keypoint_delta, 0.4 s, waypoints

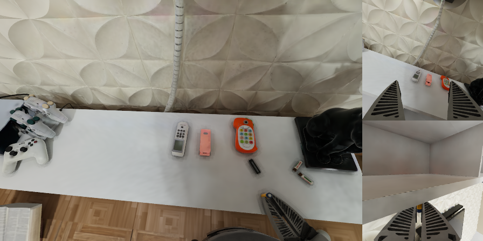R 214 537 24, -51 -7 86, -86 0 -51, 12. L -50 337 -61, 7 39 92, 95 -30 5, 119. Camera 565, -7 87 48, 100 8 0

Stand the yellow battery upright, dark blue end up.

R500500499515501509486500492
